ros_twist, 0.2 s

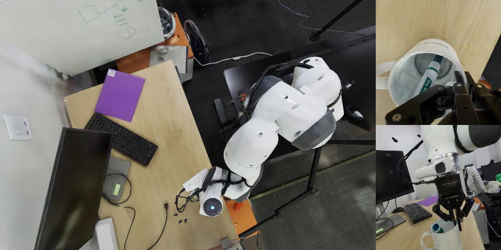R 498 290 108, -2 1 -100, -95 -30 1, 7. Camera 519 29 1126, -3 -8 -100, -95 31 0

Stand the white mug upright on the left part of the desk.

twist: {linear: {x: 0.003, y: -0.003, z: -0.017}, angular: {x: -0.01, y: -0.03, z: -0.01}}
gripper: {position: 0.000}
